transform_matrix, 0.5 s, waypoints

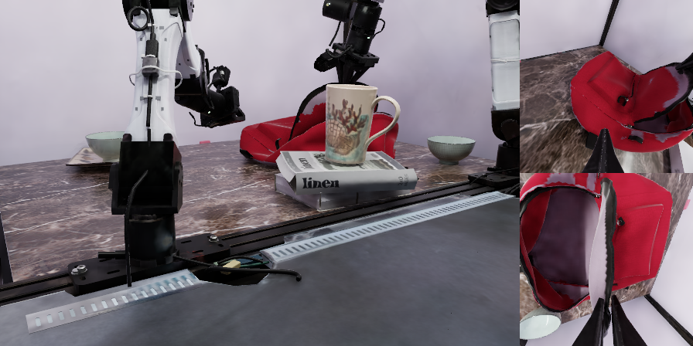R 332 -208 192, 34 3 -94, 94 6 34, 11. L 429 33 121, 31 -87 -37, -81 -45 38, 0. Camera -552 563 269, 83 -49 -25, -51 -86 -1
right matrix: -0.063 0.937 0.343 0.332 0.998 0.057 0.028 -0.208 0.006 0.344 -0.939 0.192; gripper: 0.011
left matrix: 0.503 -0.806 0.312 0.429 -0.181 -0.451 -0.874 0.033 0.845 0.383 -0.373 0.121; gripper: 0.000

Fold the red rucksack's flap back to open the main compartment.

right matrix: -0.070 0.936 0.344 0.332 0.998 0.065 0.025 -0.209 0.001 0.345 -0.939 0.232; gripper: 0.005
left matrix: 0.501 -0.807 0.312 0.429 -0.182 -0.450 -0.874 0.033 0.846 0.381 -0.373 0.121
